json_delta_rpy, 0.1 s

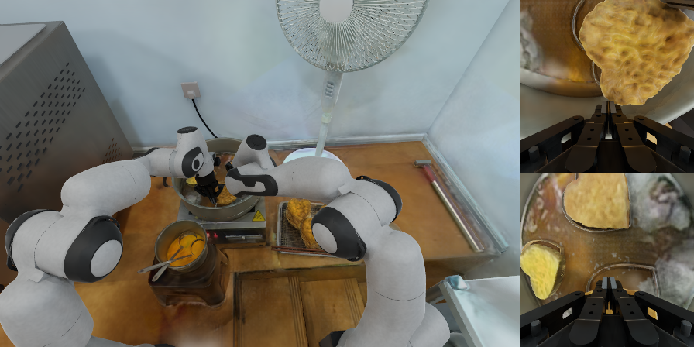R 637 33 324, 26 32 -91, -54 -74 -42, 2. L 537 120 328, -21 -11 -97, -17 -98 14, 1. Camera -58 -64 1201, 63 -2 -77, -6 -100 -3

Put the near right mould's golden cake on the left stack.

{"right": {"position": {"x": 2.9, "y": -8.4, "z": 13.6}, "rotation": {"roll": 0.1, "pitch": 0.3, "yaw": 1.4}, "grip": 0.00}, "left": {"position": {"x": 0.0, "y": -14.1, "z": 11.8}, "rotation": {"roll": -0.7, "pitch": -0.9, "yaw": 1.5}, "grip": 0.01}}
